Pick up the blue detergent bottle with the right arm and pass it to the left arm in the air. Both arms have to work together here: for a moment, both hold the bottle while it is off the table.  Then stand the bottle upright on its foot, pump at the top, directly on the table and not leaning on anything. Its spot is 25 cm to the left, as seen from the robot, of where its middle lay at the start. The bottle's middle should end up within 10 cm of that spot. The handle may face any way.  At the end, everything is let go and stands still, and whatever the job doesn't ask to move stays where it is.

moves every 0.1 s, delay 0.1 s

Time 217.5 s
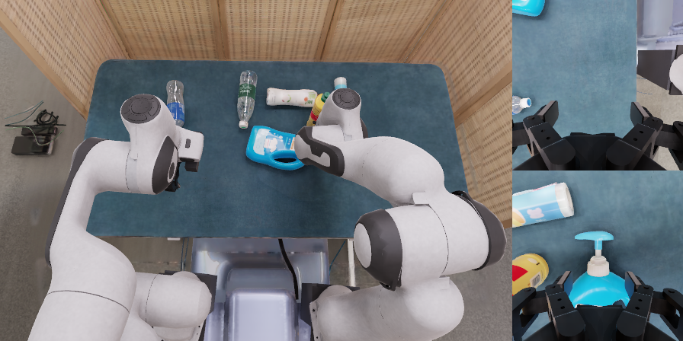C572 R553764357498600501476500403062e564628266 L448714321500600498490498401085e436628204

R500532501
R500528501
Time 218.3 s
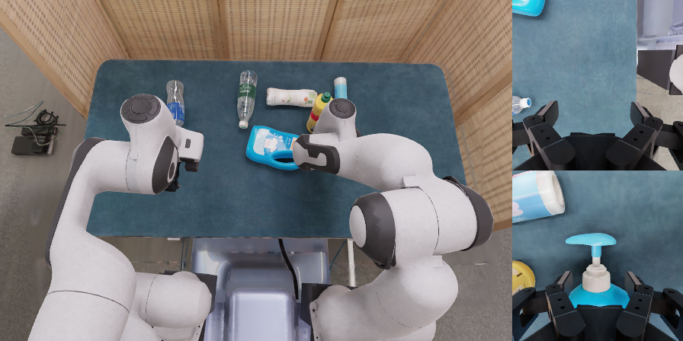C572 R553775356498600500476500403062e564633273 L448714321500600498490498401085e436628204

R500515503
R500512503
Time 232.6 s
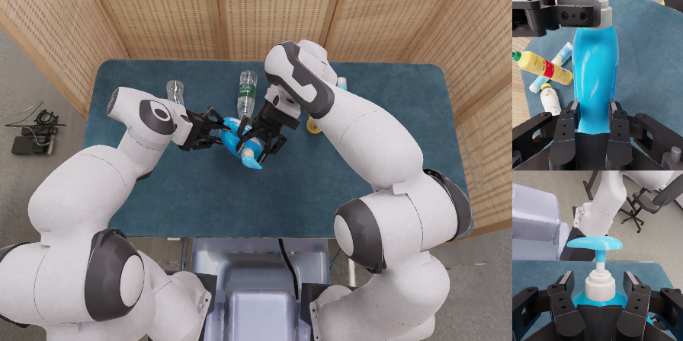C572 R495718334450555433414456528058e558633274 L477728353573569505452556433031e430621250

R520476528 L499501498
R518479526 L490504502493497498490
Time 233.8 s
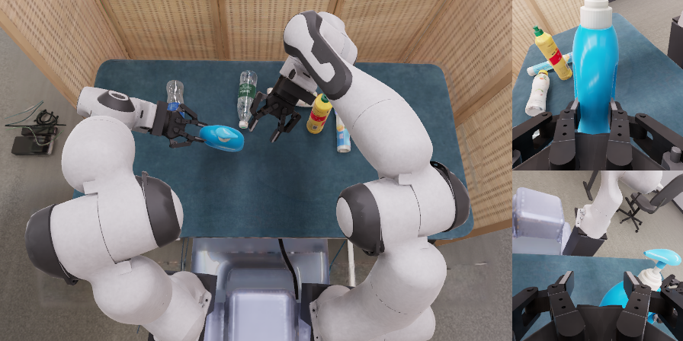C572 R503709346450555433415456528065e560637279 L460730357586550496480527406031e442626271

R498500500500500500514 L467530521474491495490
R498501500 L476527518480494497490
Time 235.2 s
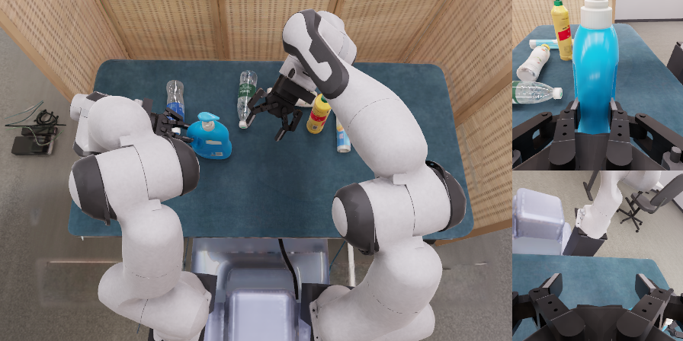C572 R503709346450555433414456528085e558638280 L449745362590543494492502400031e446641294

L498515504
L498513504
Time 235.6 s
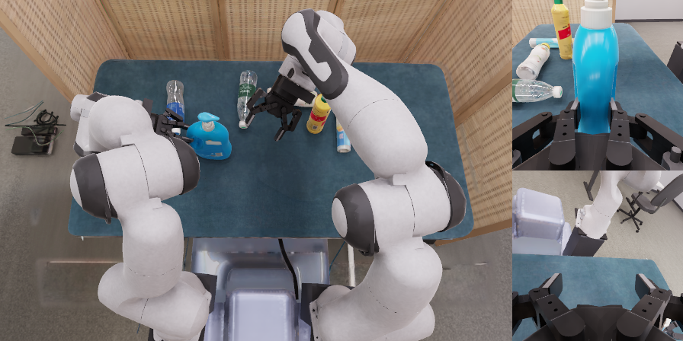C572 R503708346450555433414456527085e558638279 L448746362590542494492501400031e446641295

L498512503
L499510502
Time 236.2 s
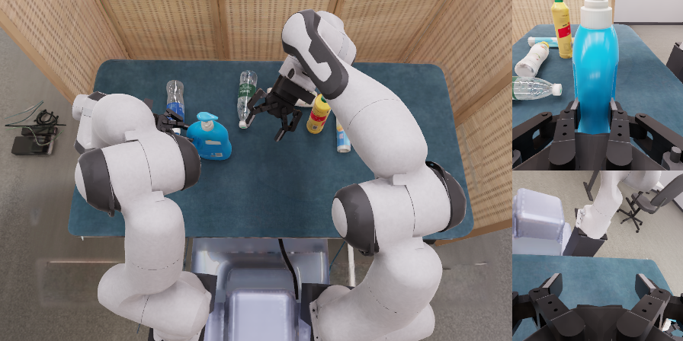C572 R503709346450555433414456527085e558638279 L448748364591541492491500400031e446644298

L500502499
L500502499
L500502499
L500502499
L500502499
L500502499
L500502499
L500502499500500502532
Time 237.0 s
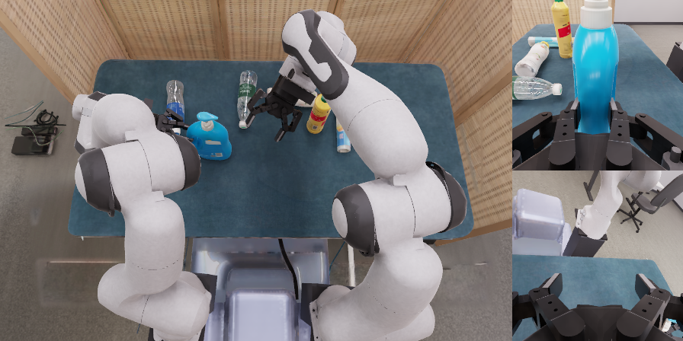C572 R503709345450555433414456528085e558637279 L448748364591541492491500400031e446644298

L500502499500500502532
L500502499500500502532
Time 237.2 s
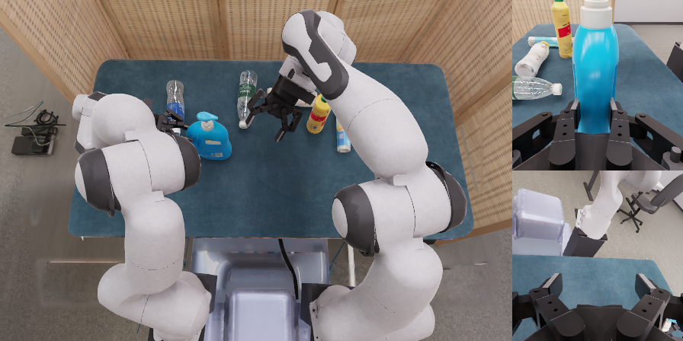C572 R503709345450555433414456528085e558637279 L448749364591542492492500400034e446644298

L501500498500501501524
L502496496499501499511
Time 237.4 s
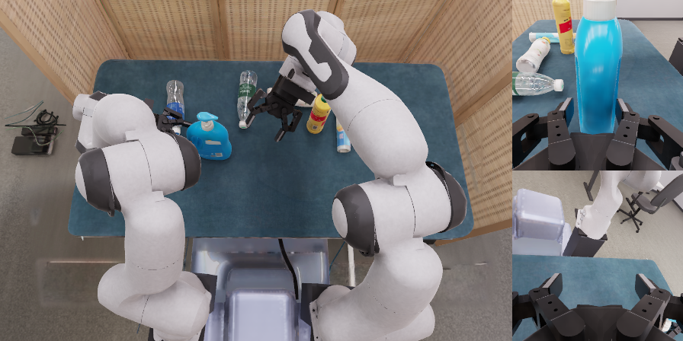C572 R503709345450555433414456528085e558637279 L447750364590544493492500400056e446644298

L501495496
L501494496
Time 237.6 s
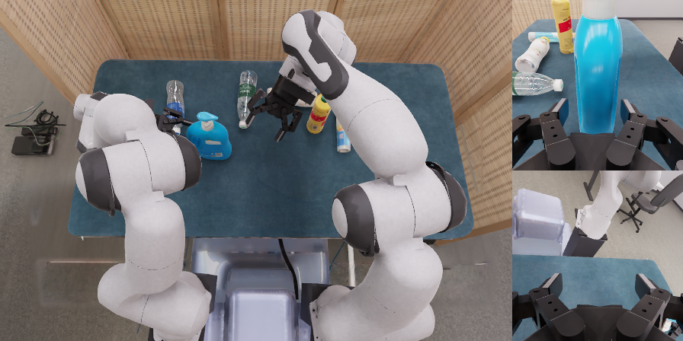C572 R503709345450555433414456527085e558637279 L448750364590544493492500400062e446644298

L501494497
L501494497
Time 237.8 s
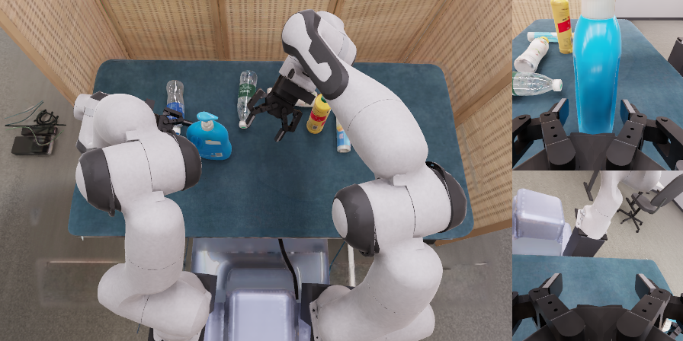C572 R503709346450555433414456527085e558637279 L448750364590543492491500400062e446644298

L500495498
L500496499
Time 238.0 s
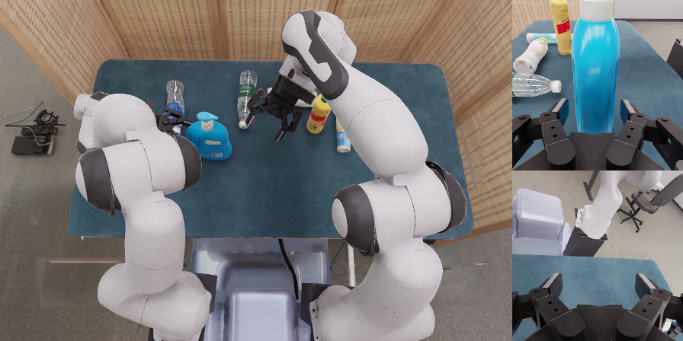C572 R503709346450555433414456528085e558637279 L448750363590543492491500400062e446644298

L500497500
L493494501500500500523
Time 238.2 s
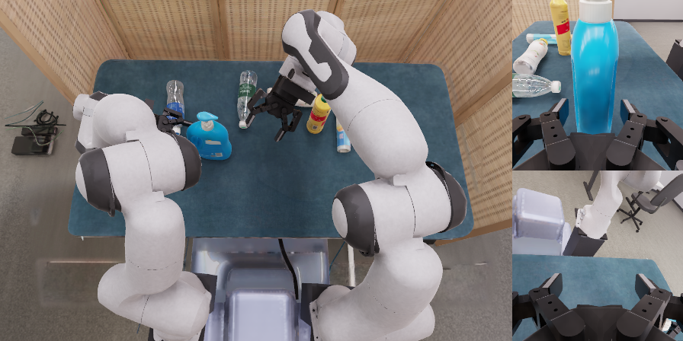C572 R503709346450555433414456528085e558637279 L448749363590543492491500400062e446644298

L486492501500500500523
L475487502500500500522
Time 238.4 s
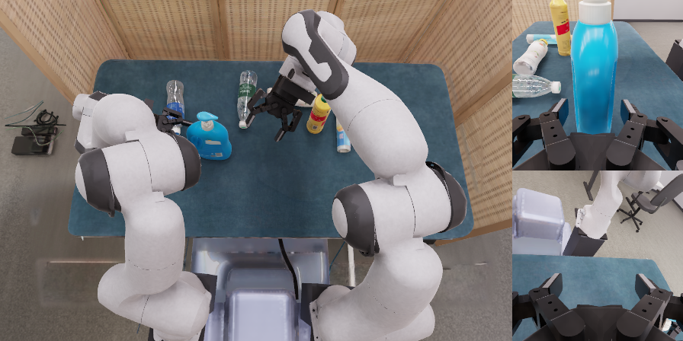C572 R503709346450555433414456528085e558637279 L447749363590543492491500400069e446644298

L468484505500500500510
L466484507
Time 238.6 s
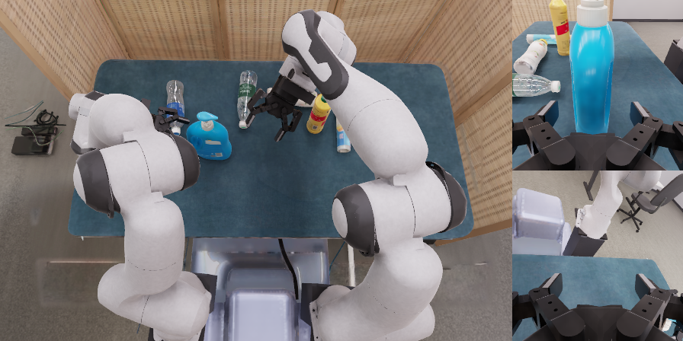C572 R503709346450555433414456528085e558637279 L444747363590543491491500400085e445644298

L462477508
L461471508
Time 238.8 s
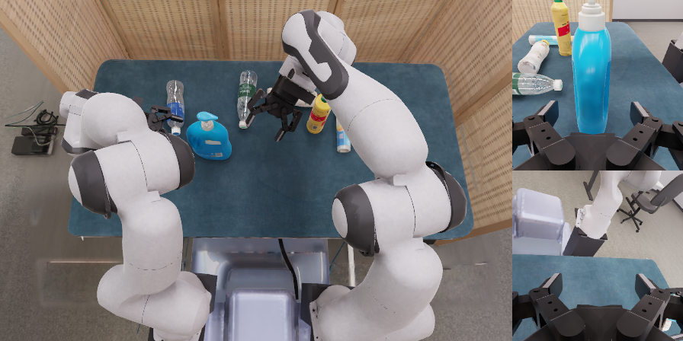C572 R503709346450555433414456528085e558637279 L440744363590543492491500400085e443644298

L471477508
L482485507
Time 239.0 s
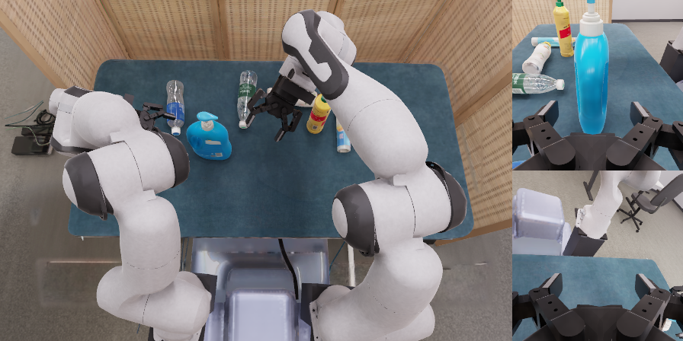C572 R503709346450555433414456528085e558637279 L436742363590543492491501400085e441644298

L492494506
L498500505
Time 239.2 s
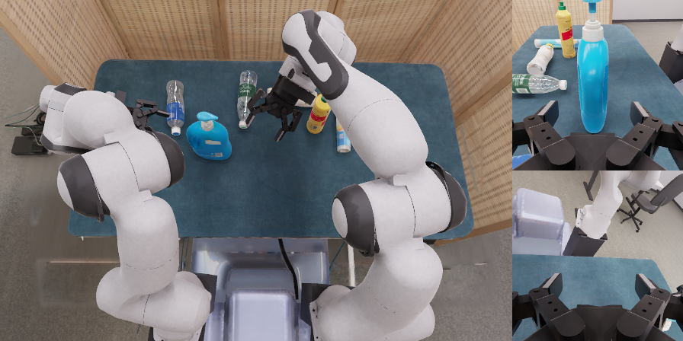C572 R503709346450555433414456528085e558637279 L431738364590543492491501400085e439643297

L499502504
L499502505
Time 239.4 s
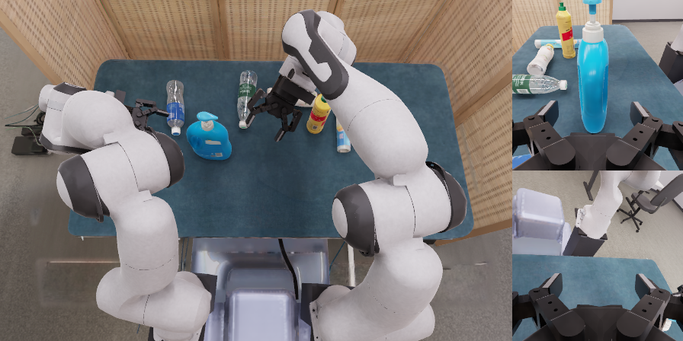C572 R503709346450555433414456528085e558637279 L431737364590543492491501400085e439643297

L499502504
L498502504
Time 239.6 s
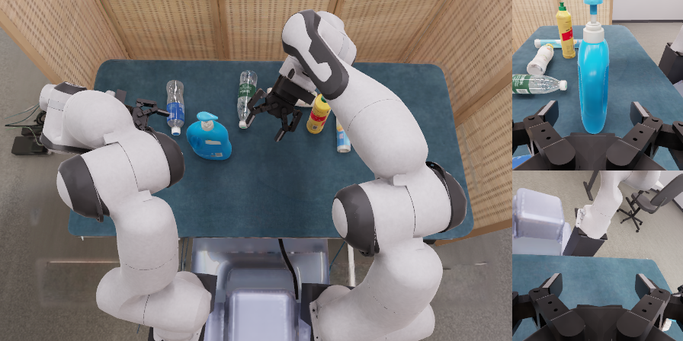C572 R503709346450555433414456528085e558637279 L432737364590543492491500400085e439643297

L497503502
L496503501
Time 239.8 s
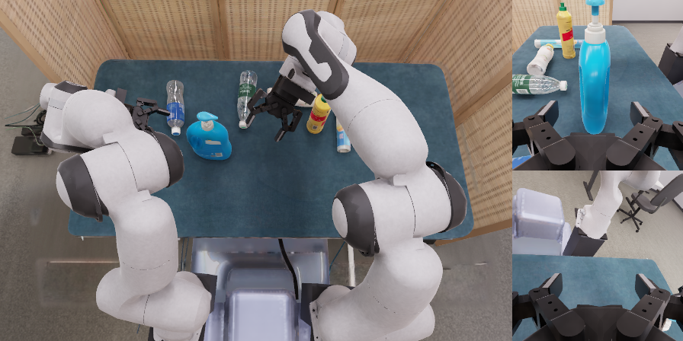C572 R503709346450555433414456528085e558637279 L432737365590543492491500400085e438643297

L497503501
L499503500
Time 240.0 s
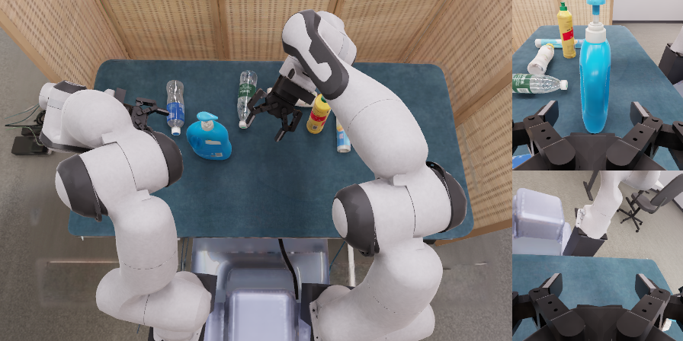C572 R503709346450555433414456528085e558637279 L431737365590543492491500400085e438643297

L501502500
hold
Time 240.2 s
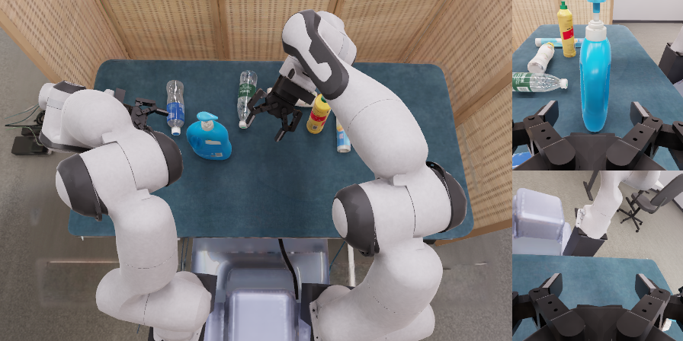C572 R503709346450555433414456528085e558637279 L431738365590543492491499400085e438644298

hold
hold
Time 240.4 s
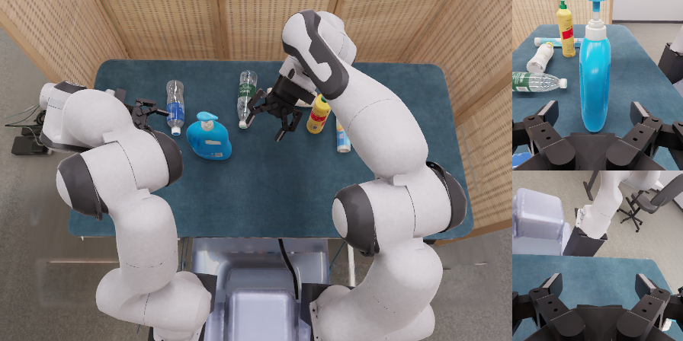C572 R503709346450555433414456528085e558637279 L431738365590543491491499400085e438644298

hold
hold
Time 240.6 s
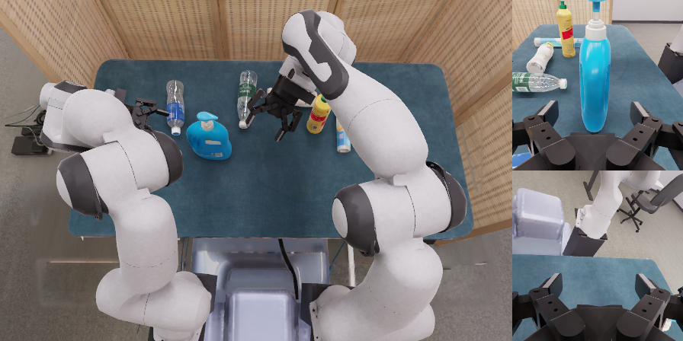C572 R503709346450555433414456528085e558637279 L431738365590543491491499400085e438644298

hold
hold
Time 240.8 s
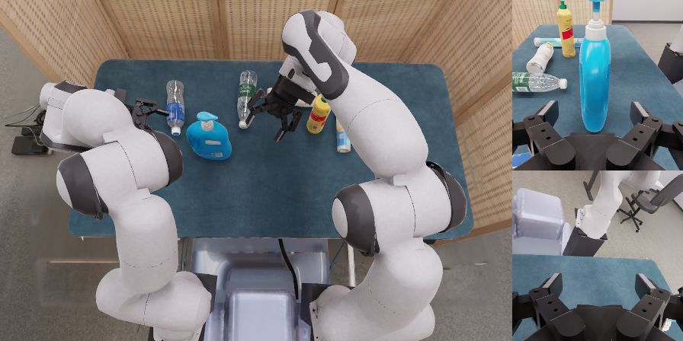C572 R503709346450555433414456528085e558637279 L431738365590543491491499400085e438644298

hold
hold
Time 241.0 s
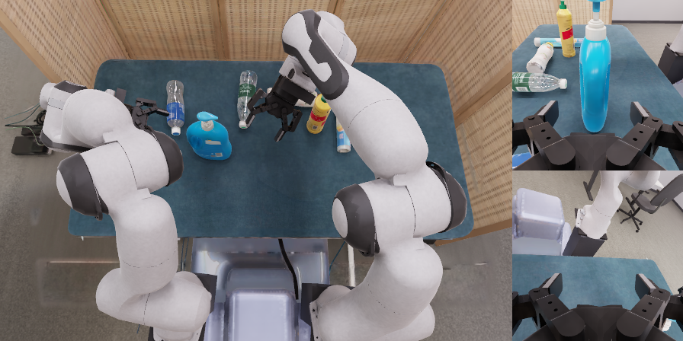C572 R503709346450555433414456528085e558637279 L431738365590543491491499400085e438644298

hold
hold
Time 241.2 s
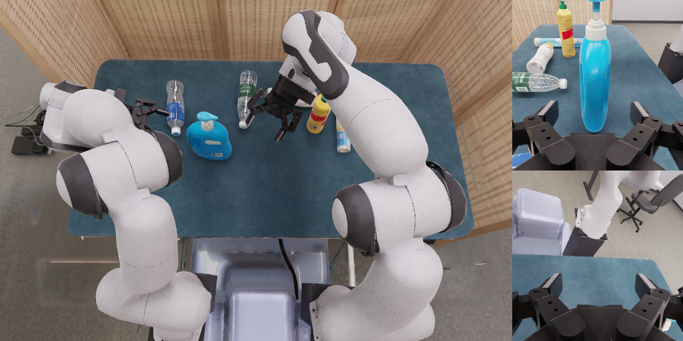C572 R503709346450555433414456528085e558637279 L431738365590543491491499400085e438644298

hold
hold
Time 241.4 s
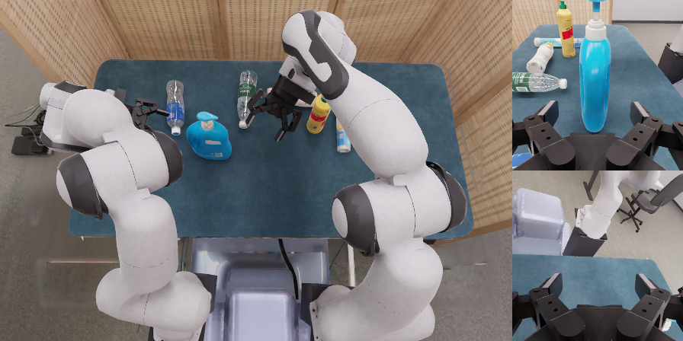C572 R503709346450555433414456528085e558637279 L431738365590543491491499400085e438644298

done
